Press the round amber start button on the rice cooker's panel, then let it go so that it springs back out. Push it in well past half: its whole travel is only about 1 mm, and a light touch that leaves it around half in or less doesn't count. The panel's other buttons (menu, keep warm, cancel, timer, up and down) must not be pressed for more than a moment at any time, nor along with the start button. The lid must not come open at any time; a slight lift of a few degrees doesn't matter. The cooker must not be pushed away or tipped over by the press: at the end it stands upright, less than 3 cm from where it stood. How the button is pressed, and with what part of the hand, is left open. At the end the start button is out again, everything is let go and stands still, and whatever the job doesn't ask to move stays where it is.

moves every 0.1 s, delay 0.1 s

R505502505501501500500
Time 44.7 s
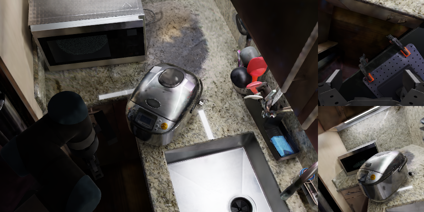C557 R451712339501600499549499413085

R520509518504505502500
R541520535508509504500
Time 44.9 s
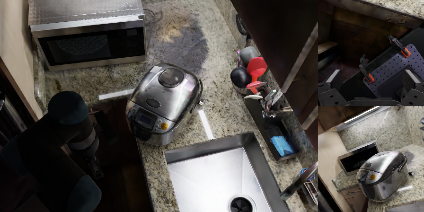C557 R452713340501600500548500412085

R562531548511514506500
R576540552514516506500
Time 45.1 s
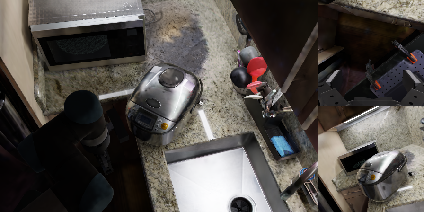C557 R460716347498600506543506410085

R585546548515517506500
R586548540515517505500
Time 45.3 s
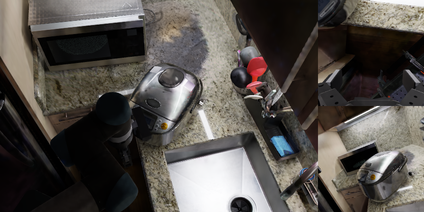C557 R474723357496599515533516407085

R579546529514515505500
R564539518511512504500
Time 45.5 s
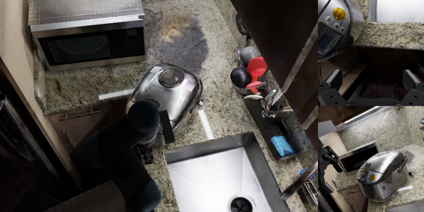C557 R490731364495597525523525406085

R541527508507508503500
R517514502503504501500
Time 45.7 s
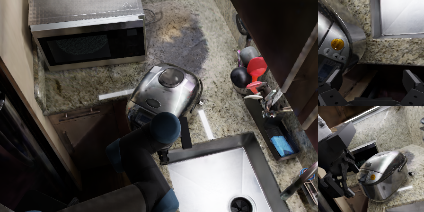C557 R501738367495595532515532407085

R503505500
R498502499
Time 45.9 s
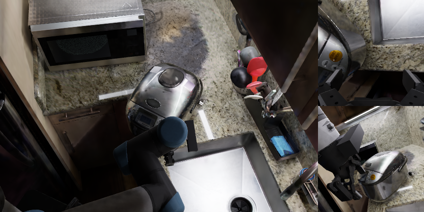C557 R504739368496594534513534407085

R499502499
R498502499
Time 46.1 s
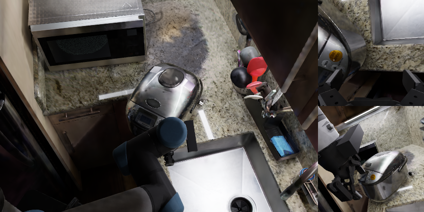C557 R504739368496594534513534407085

R498502499
R499501500
hold
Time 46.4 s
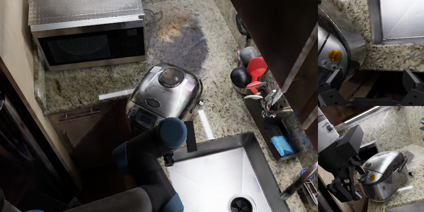C557 R504740367496594534513534407085

hold
R502512510
R505534528
R505544536
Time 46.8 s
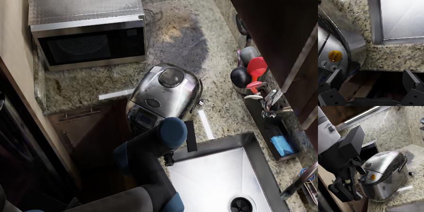C557 R504742369496594534513534407085

R503530525
R501509509
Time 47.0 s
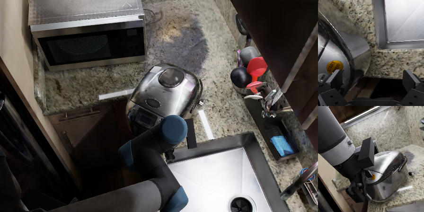C557 R505750376495594534513534407085

hold
hold
